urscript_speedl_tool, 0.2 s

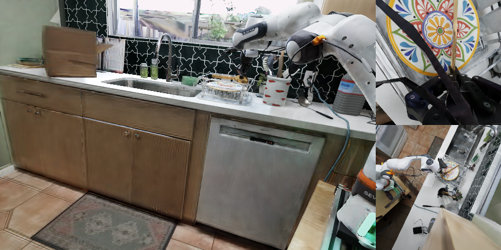R 346 129 1289, 5 90 43, 69 -34 64, 5. Camera 286, 3 35 94, 100 -10 0

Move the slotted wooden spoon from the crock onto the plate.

speedl(in_tool([-0.029, -0.032, 0.077, 0.00, 0.00, -0.03]), a=5)
rq_move(255)
